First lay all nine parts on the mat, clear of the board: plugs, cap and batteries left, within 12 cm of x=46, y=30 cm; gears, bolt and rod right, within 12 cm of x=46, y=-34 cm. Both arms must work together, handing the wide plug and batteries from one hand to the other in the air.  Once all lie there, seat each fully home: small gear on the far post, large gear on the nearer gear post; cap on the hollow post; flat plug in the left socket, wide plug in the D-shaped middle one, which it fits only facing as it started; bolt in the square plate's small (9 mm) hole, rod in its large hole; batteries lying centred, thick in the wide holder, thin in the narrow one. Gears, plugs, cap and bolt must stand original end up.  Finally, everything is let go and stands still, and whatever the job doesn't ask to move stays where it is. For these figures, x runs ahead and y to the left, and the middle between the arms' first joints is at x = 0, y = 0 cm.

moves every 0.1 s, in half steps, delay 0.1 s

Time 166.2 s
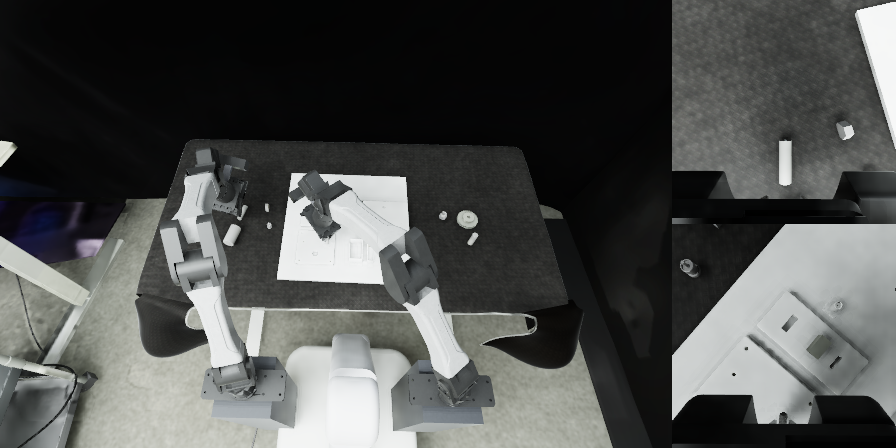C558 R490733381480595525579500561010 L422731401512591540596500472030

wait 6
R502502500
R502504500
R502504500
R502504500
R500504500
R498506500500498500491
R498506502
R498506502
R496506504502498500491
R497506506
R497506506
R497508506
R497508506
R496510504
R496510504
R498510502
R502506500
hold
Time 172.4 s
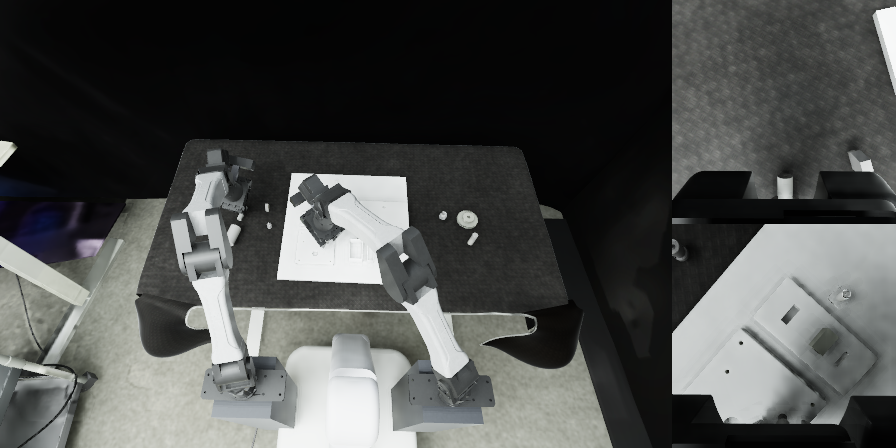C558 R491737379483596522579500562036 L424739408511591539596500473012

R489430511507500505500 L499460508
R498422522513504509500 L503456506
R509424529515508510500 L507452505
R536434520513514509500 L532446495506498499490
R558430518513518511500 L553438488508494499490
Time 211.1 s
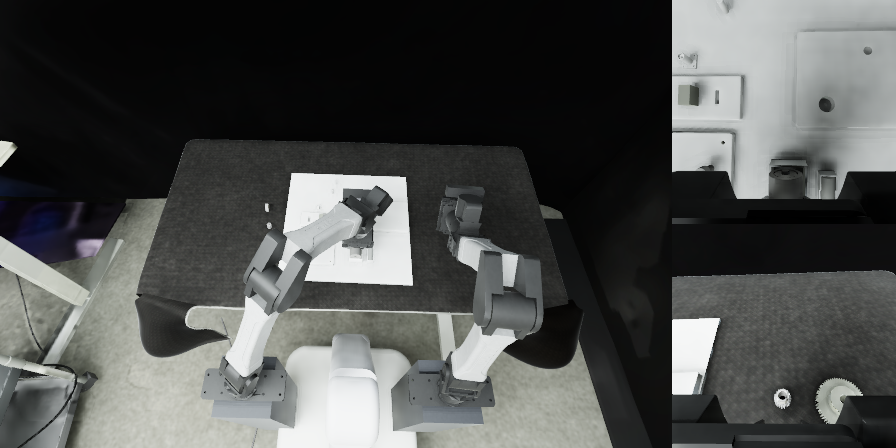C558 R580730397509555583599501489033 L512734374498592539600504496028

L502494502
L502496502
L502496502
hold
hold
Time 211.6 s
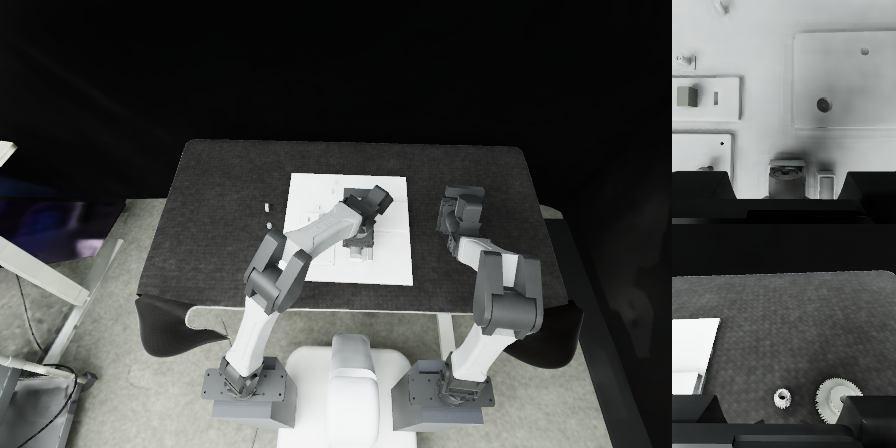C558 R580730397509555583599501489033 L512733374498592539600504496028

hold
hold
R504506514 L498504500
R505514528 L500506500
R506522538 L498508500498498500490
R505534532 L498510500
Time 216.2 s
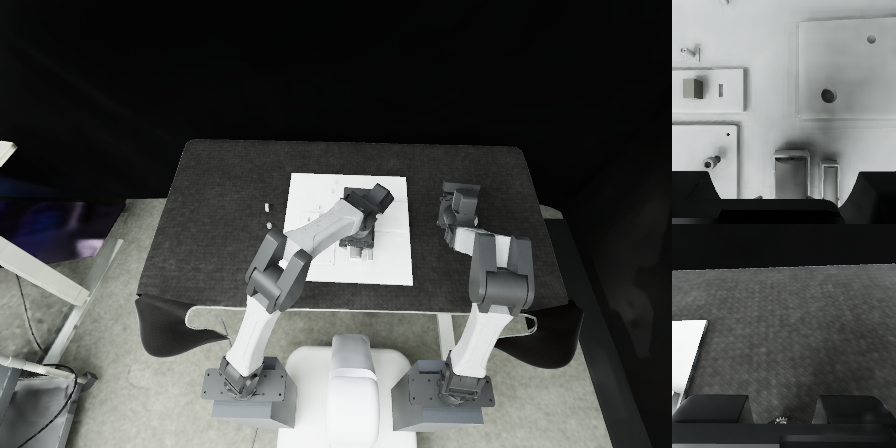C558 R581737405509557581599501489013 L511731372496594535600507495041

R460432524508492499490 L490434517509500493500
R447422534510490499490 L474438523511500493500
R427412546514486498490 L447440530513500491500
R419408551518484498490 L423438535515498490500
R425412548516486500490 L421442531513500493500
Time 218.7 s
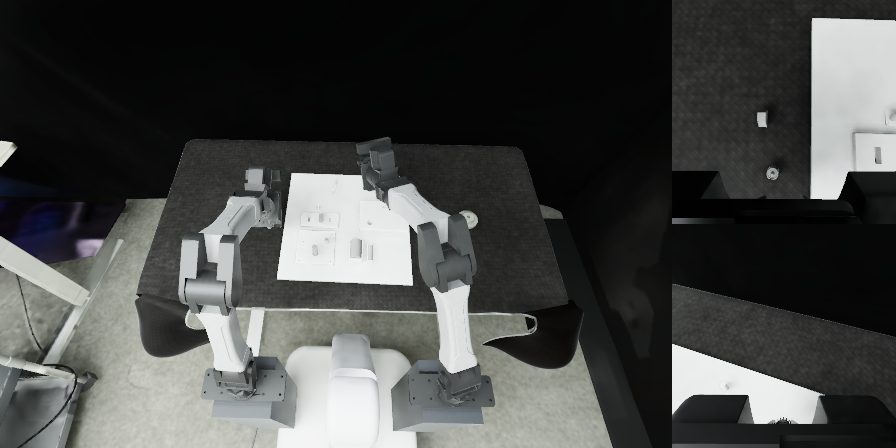C558 R520724430477556580596500528013 L448732392500587549600500499034

R422494525502486502490 L494494501504506500500
R424492526504488502490 L502494500
R426496518502486502490 L500492502
R431498516502486502490 L500492502
R437496517502488504490 L500490502
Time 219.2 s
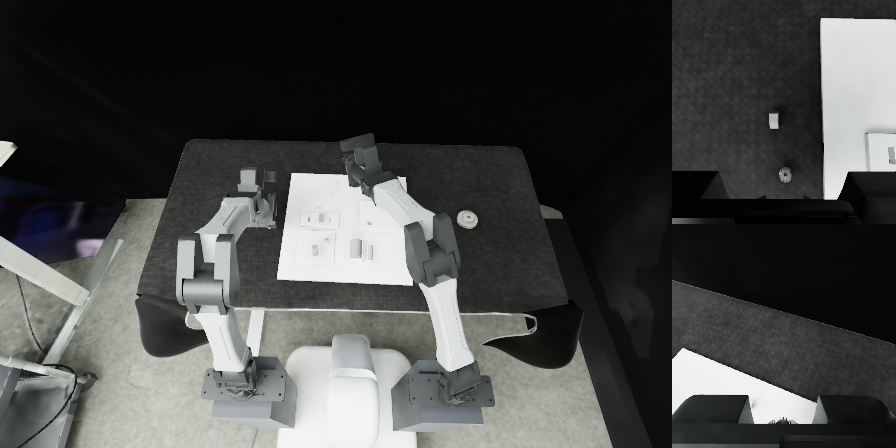C558 R509725434473556578594500533013 L446732392502587550600500497034

R447496512502488502490 L498490500
R451496507502490502490 L498490502
R452496505502490502490 L498490502
R454496505502490502490 L498488502
R460496502502490502490 L498488502
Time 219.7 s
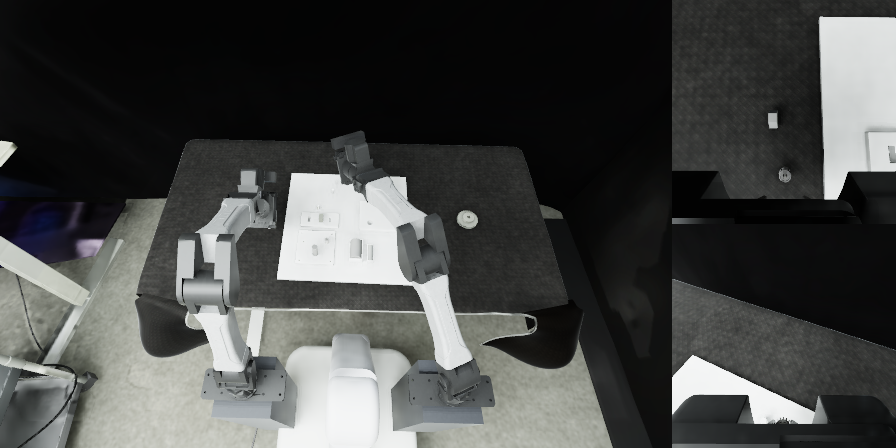C558 R503726437470556577593500536013 L446733392502587550600500497034

R466502502502492502490 L498490502
R470506499502492502490 L500494500
R470508499502494502490 L498498500
R470506499502494502490
R472502499502494502490
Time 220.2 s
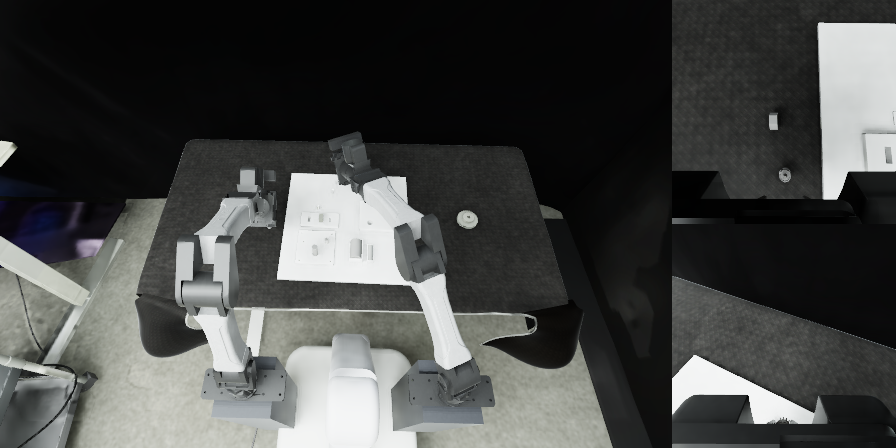C558 R501728438469556577593500538013 L446731392502586551600500497034

R472496499502494502490
R474492501502494504490
R474490501504494504490
R474490501502494504490
R478492498
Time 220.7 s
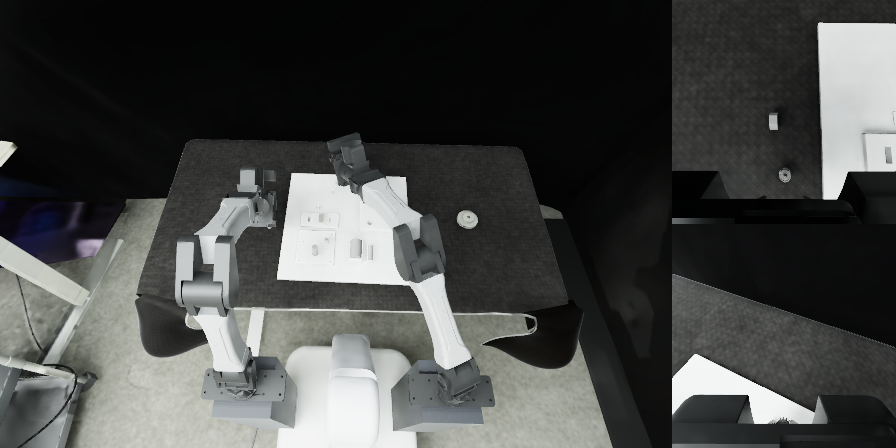C558 R500728438468556577592500538013 L446731392502586551600500497034

R484496498
R494500497
hold
R504504500
R504502502
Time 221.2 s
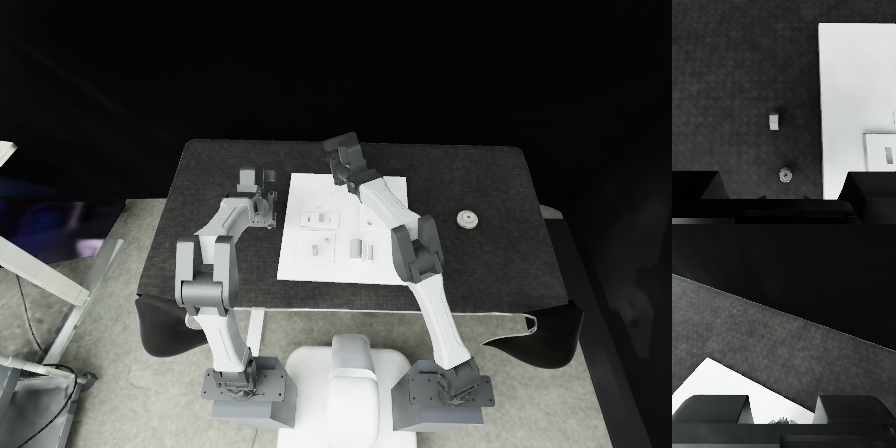C558 R497727438466555576591501541013 L446731392502586551600500497034

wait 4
R502502500
R502504500
R502508500498502502490
R502510498
R500514498
R500516498
R500520496496500502490
R502522496
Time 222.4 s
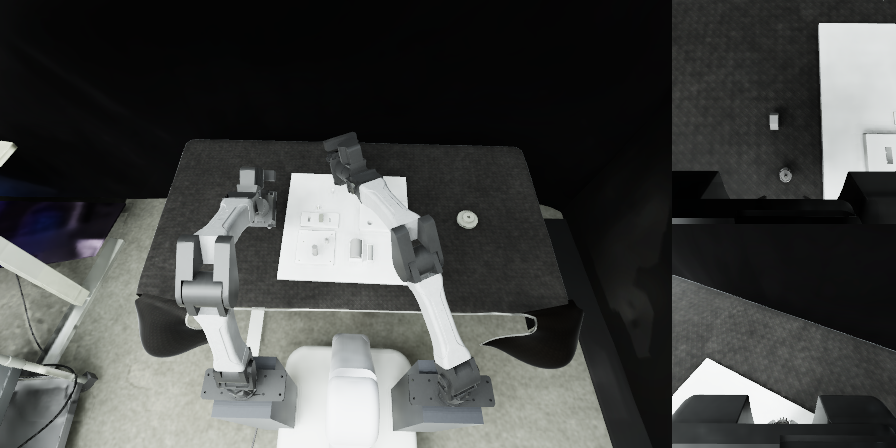C558 R497728438466555576591501540013 L446731392502586551600500497034

R500524496
R500522496
R502520496
R502520496
R502522496496502500490
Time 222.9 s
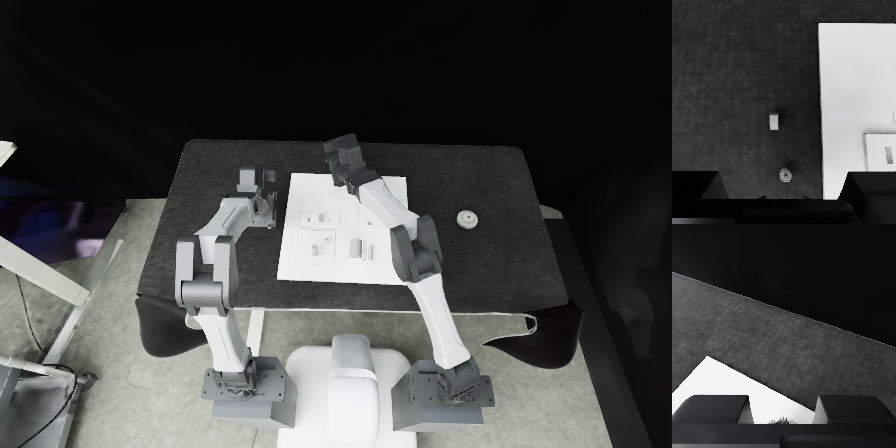C558 R497729438465555576591502541013 L446731392502586551600500497034

R503528494494502501490
R503526494494502499490
R503522494
R504516496
R502510496
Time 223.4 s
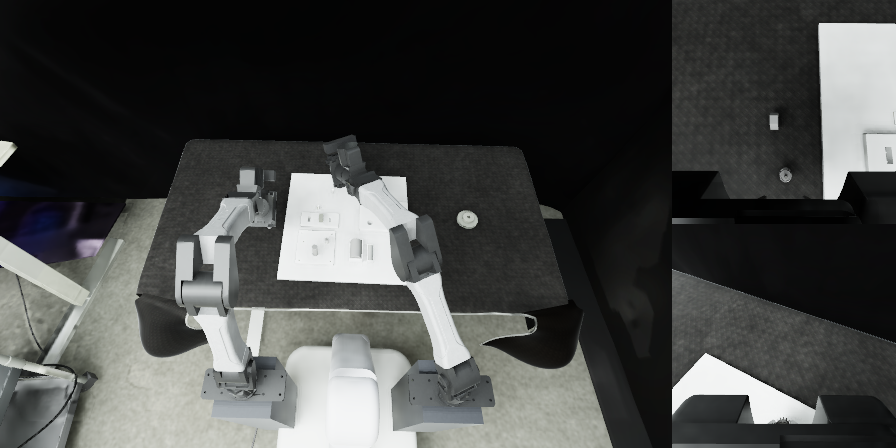C558 R497731438465556575591502541013 L446731392502586551600500497034

R502510496
R502510496
R504510498
R504510498
R502510496
R502508496
R502510498
R502510498
R502508498
R502508498
R502508498
R502506498
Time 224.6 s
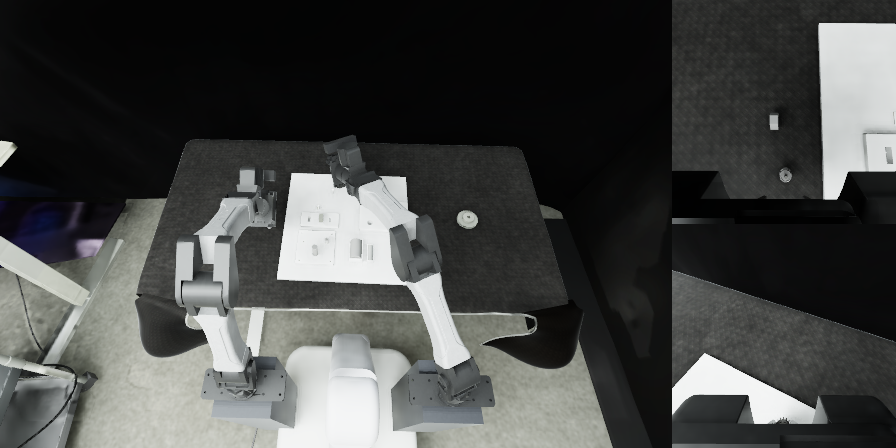C558 R497731438466556576592502540013 L446731392502586551600500497034

R500506498
R500504498
hold
hold
hold
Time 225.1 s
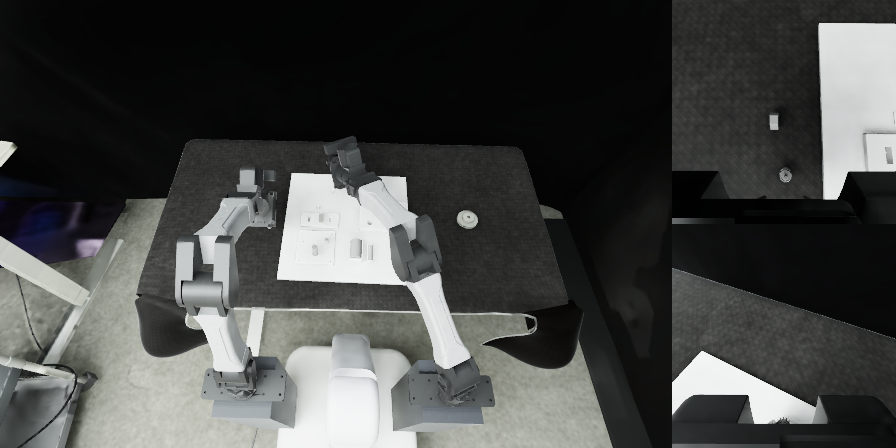C558 R497732437466556575592502540013 L446731392502586551600500497034

R500500500 L505510510
R502502500 L508520519
L509528525
R502504500500500498490 L509538527
R500504500 L509544523
R500506500 L509540523
R502506500 L508528521
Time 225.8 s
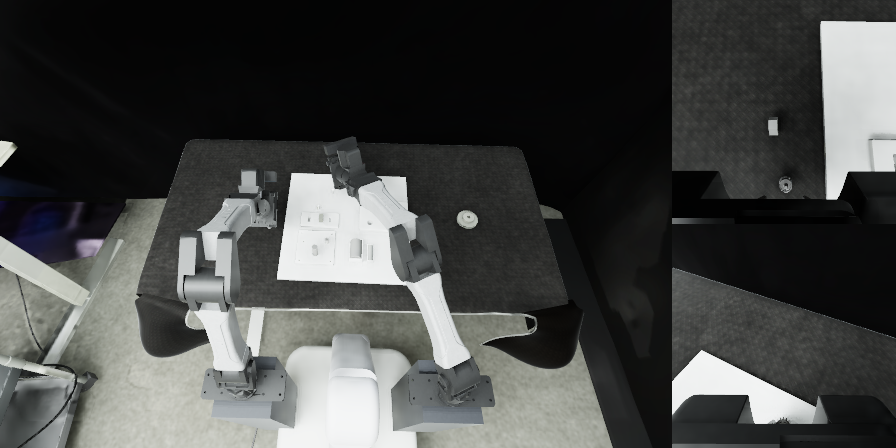C558 R497733437466556575592502540013 L446735394502586551600500497034

R502508502 L508526519
R502510500 L510530519
R502510500 L508532517
R502512500 L509528513
R502514500 L509524511
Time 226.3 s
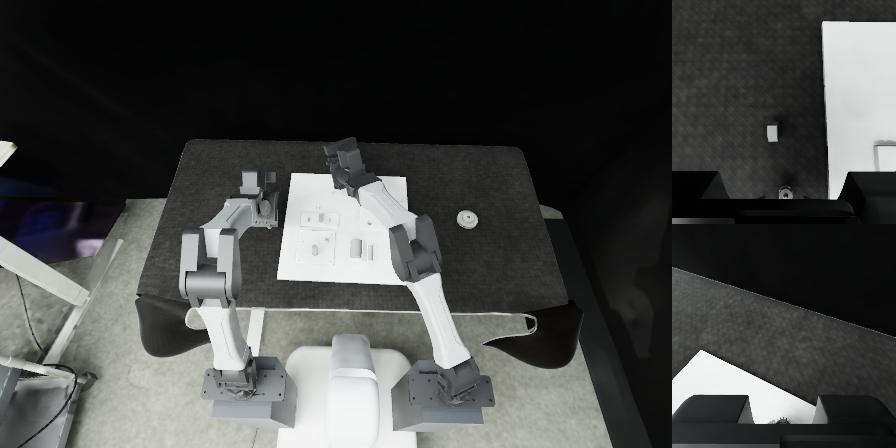C558 R497733437466556575592502540013 L446737396502585552600500497034

R502516500 L509520511
R502518500 L509522511
R502514500 L509520511
R502512500 L507516509
R502508500 L505504510
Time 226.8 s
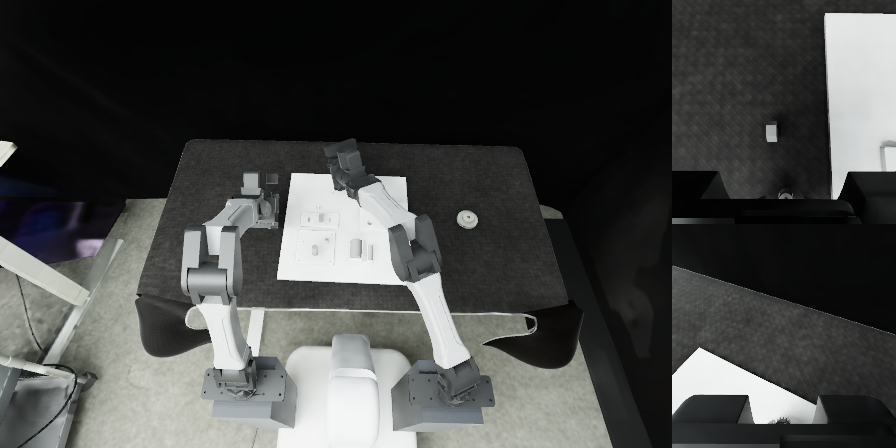C558 R497734437466556575592502539013 L446740396502586550600500497034

R502508502 L505496510
R502508500 L505496506
R502506500 L504500502
R502504500 L502502498
R502504500
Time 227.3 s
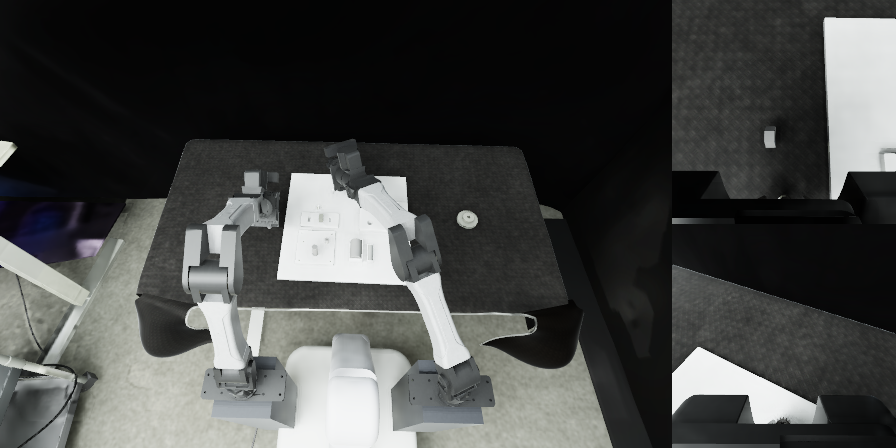C558 R497735437466557575592502539013 L447739397502586551600500497034

R502504500
R502504500
R502504500
R502504500
R502504500
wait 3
R504502500500500500526 L500502498500502500466
R506498501500500500526 L500502498500502500466
R506498499500500500523 L500502498500502500482
R503480506 L500502498500502500490
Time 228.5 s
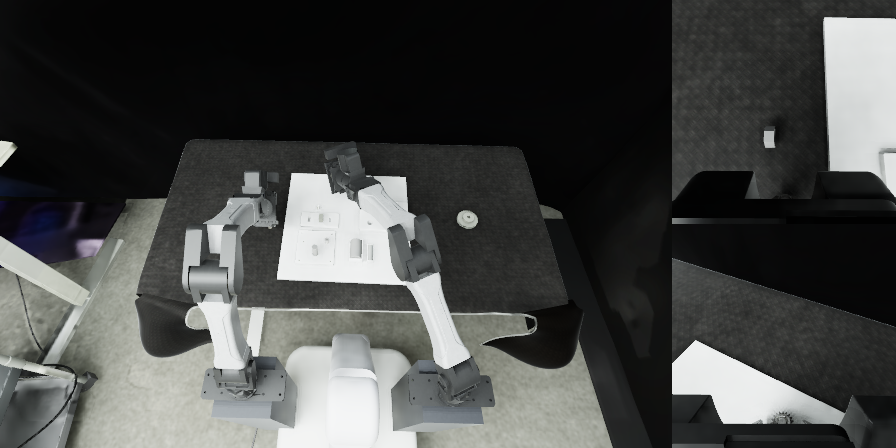C558 R498737437467558575592501540039 L447739397502586551600500497010

R501478506 L498502498500500500490
R501478506 L498502498500500500490
R503470506
R503464506 L498502496
R501456506 L500492496
R503448506 L502482496
R503432506 L500472496
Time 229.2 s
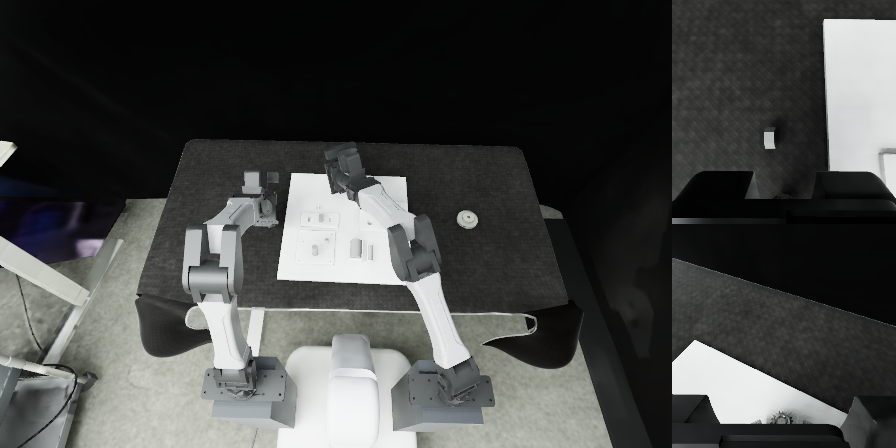C558 R498737437467558574592502540039 L447739397502586551600500497010

R501418506 L498460500500498502490
R503404506506500503500 L503450506
R505390508511500505500 L508438515508500501490
R519386508515504506500 L529426527514506498490
R533380506517508508500 L548418531516512498490
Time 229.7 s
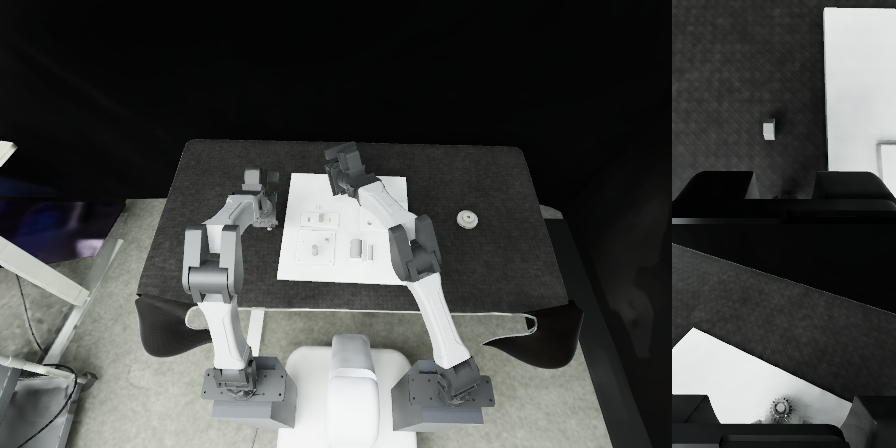C558 R499738434469564570592501539039 L447738396502588547600500496010

R547380503519512510500 L569420539518516498490
R555386502519514510500 L579424544520518498490
R552396500517514508500 L577434542518516498490
R554406498515516508500 L576456536514516498490
R554410496517516508500 L578476536512514499490
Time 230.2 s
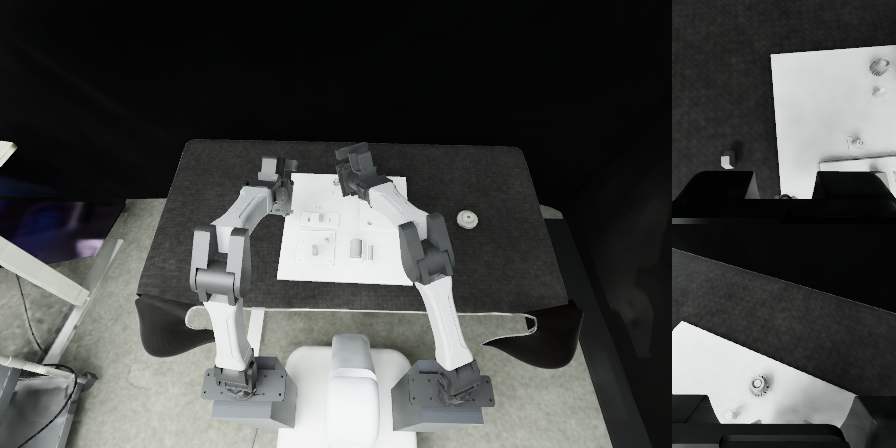C558 R508734430472564571594501535039 L461728402508584554599500485010

R558412494517516508500 L580494536510516499490
R570410492517518508500 L580500536508516497490
R577408490517520508500 L576496536510514497490
R572408492517520508500 L566488535512512497490
R574410492517520506505 L549486529510510497490
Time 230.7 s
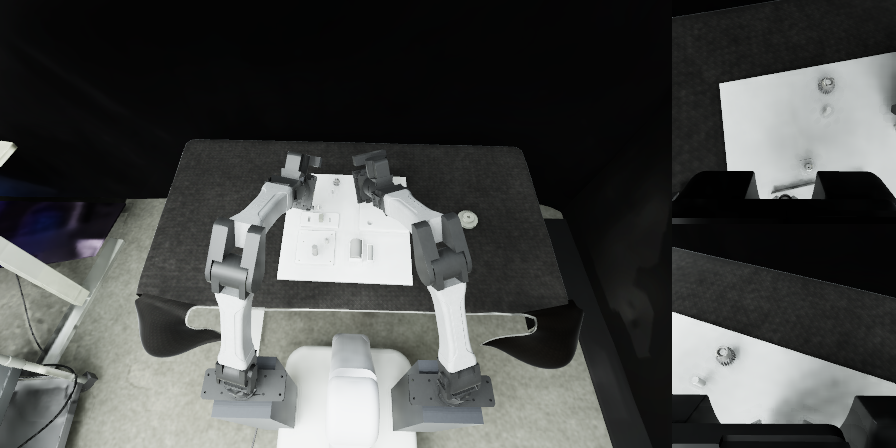C558 R522735424479565573596501527039 L477729408515581557597500474010

R573414490517520506505 L537488522508508499490
R579418487517522506500 L528490521506506499490
R583420489517522506500 L524496517506504499490
R585422487517522506500 L520500516506504499490
R583422487517522506500 L513504513
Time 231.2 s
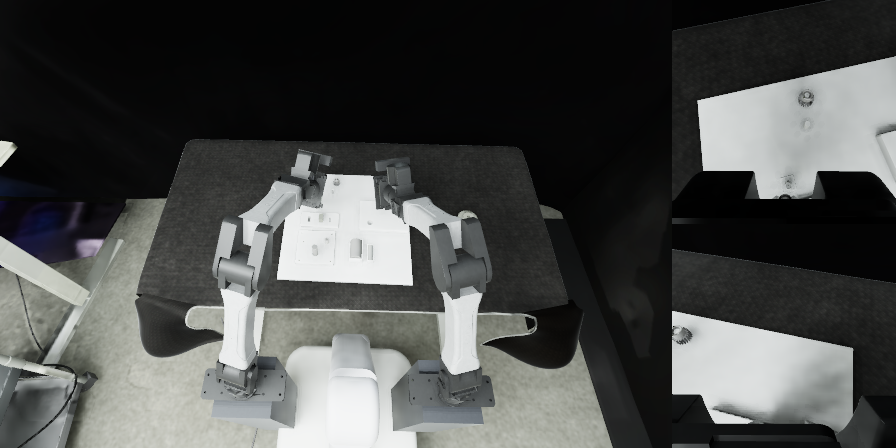C558 R538735417488566574599500516043 L483729410518579559596500471010

R581424487517522506500 L509504509
R581424487517520504500 L507502505
R581426487517520504500 L506500503
R583428487519520504505 L507498505
R583430487518520502505 L506498503
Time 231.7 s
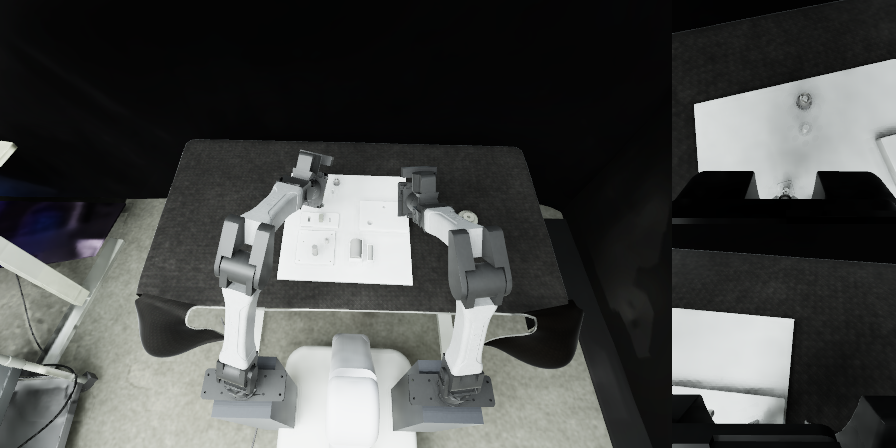C558 R555734409497567574600500504044 L483730411519578559595500470010

R581432485516518502500 L507498505
R579432487516518502500 L505496506
R581432487518518502500 L503494506
R581434487518516500500 L501492506
R583438487516516500500 L502492504
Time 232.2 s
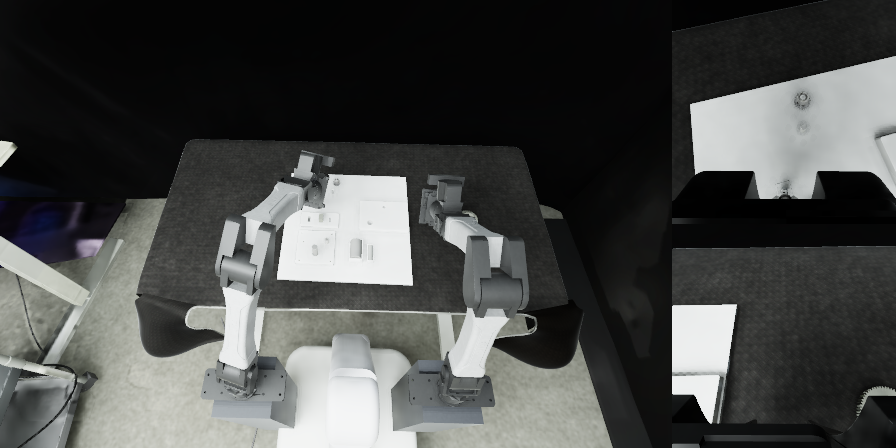C558 R572735402507568573600500491047 L484731411519578559595500470010

R581440487516514498500 L500494502
R573440490516512498500
R550438499518508500500
R541440504518506500500
R535442506518504500500
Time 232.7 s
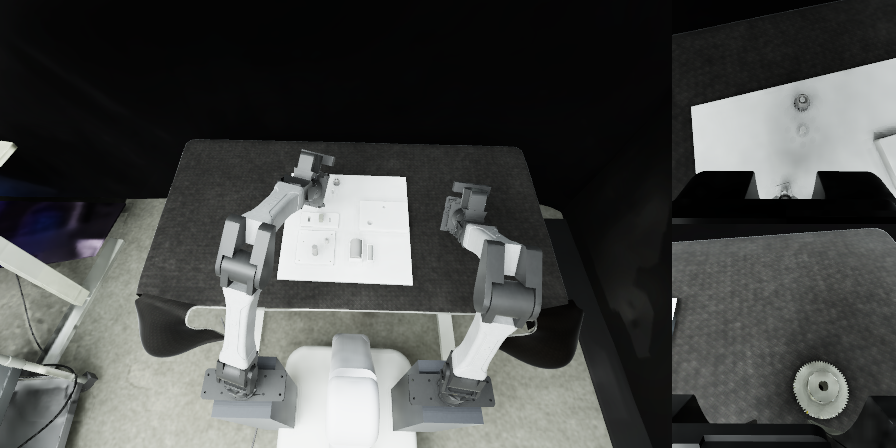C558 R587736395515569571598499480047 L484730412519578559595500469010

R537444506518504498500
R533444506518504498500
R527442509518504498500
R524440514518502498500
R522438516518502498500
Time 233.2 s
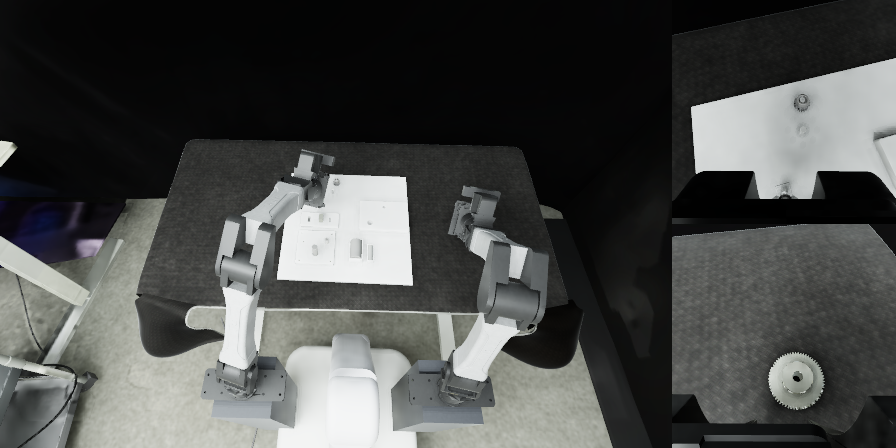C558 R593737392518569570597499476047 L484730412519578559595500469010

R522438516518502498500
R520440514518502498500
R520440514518502498500
R516440516518500498500
R510438521520500498500
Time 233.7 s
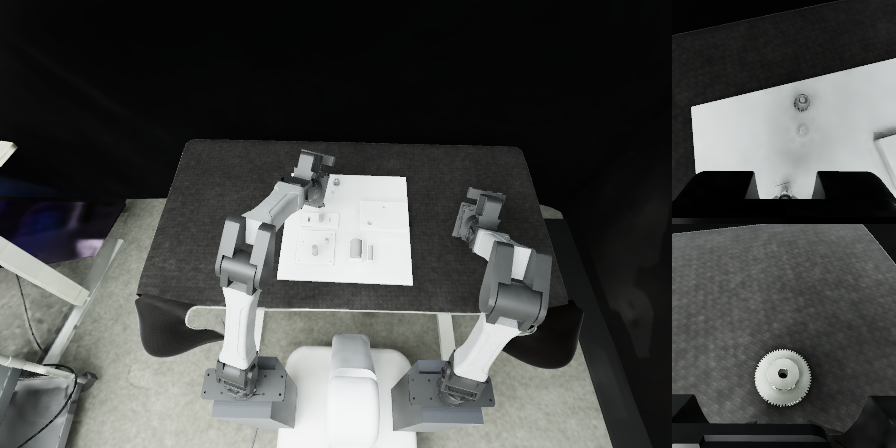C558 R596738391519570569596499474047 L484730412519578559595500469010

R506436521520498498500
R504438522518498498500
R506438521518500498500
R506436521518500498500
R506444519516500498500
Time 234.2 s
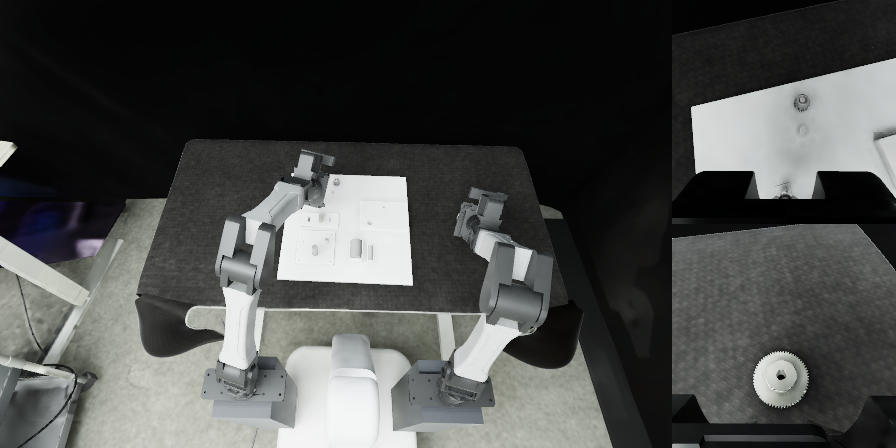C558 R597736391519568571597500474047 L484730412519578559595500469010

R504460516512500499500
R503480512506500499500
R503490508
R503492508
R503492508
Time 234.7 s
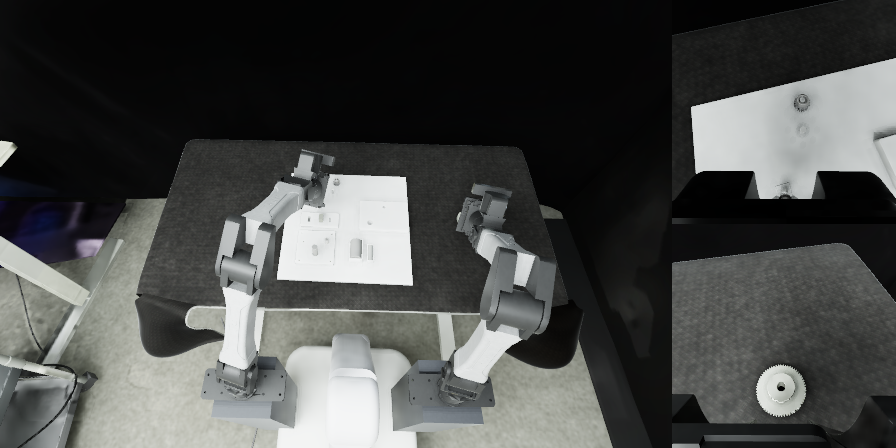C558 R597731392519564574597501474047 L484730412519578559595500469010

R503494506
R500498504
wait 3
L498502500
L498504502
L496508500498500502490
L496510500
L498512500
L498516500498502502490
L498518500
L498520498
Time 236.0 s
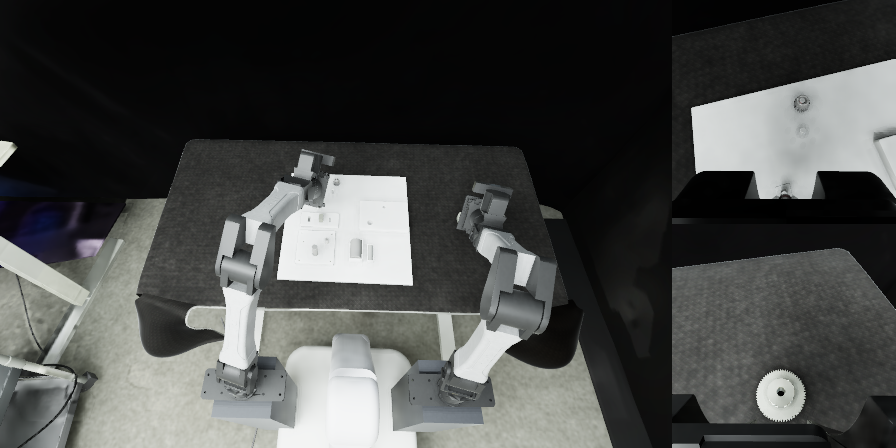C558 R597730393520563575597501474047 L484730412519578560595500469010

L498524496494502503490
L497526494494502503490
L498526496494500503490
L497526494494500503490
L498526496494500503490
L497526494494500501490
L497526494494500501490
L497526494494500501490
L498524496494500503490
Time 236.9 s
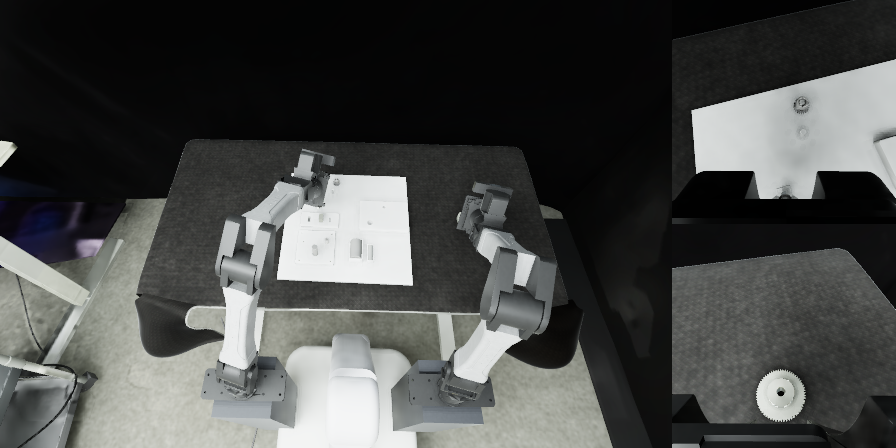C558 R597730393520563575597501474047 L484730412519578560595501469010

L498520496
L498510498
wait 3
L496502500
L496502500
L496504500
L498504500
L500504500
L500504502
L500506504502500502490
L501506506
L501506506
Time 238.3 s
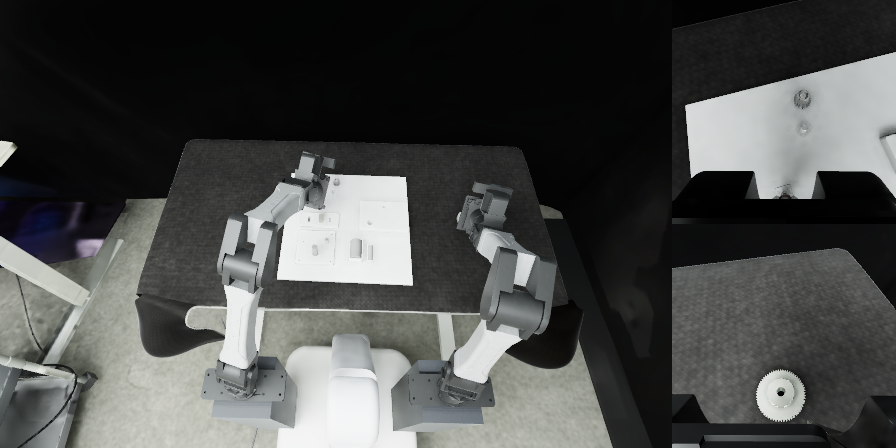C558 R597730393520563575597501474047 L484733412519579559595501468010

L501506506
L501508506
L500510504
L500510502
L500508500
